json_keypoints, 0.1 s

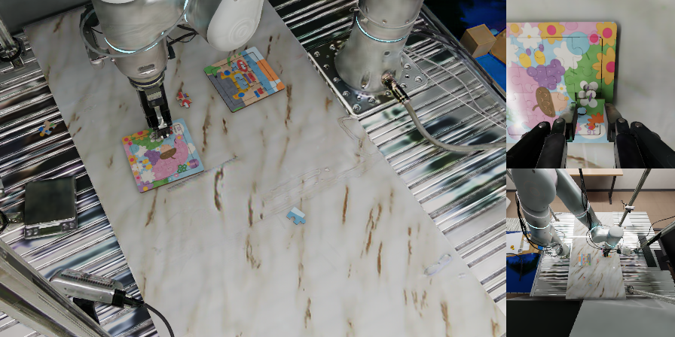R 527 -55 31, 0 1 -100, -10 -100 -1, 28. Camera 641 555 991, -23 -40 -89, -88 47 2
{"arm": {"points": [526.8, -55.6, 151.2, 529.4, -31.0, 31.3, 524.7, -79.1, 31.0]}}

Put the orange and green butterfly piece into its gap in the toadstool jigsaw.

{"arm": {"points": [527.7, -56.5, 148.2, 528.9, -45.9, 28.2, 527.0, -65.8, 28.2]}}
